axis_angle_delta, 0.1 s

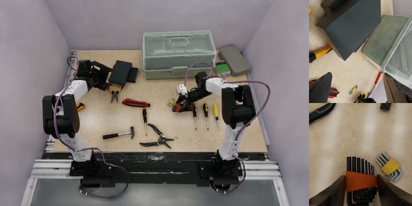R 321 -124 57, -15 82 -55, 99 16 -2, 47. L 461 244 128, 69 -32 -65, 56 -33 76, 82. Camera -159 14 975, 48 -1 -88, 0 -100 1

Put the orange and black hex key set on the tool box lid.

right position: 0.3 0.0 0.8; rotation: 0.26 -0.97 -0.02 1.4; gripper: 0.3
left position: 0.0 0.0 0.0; gripper: 8.2
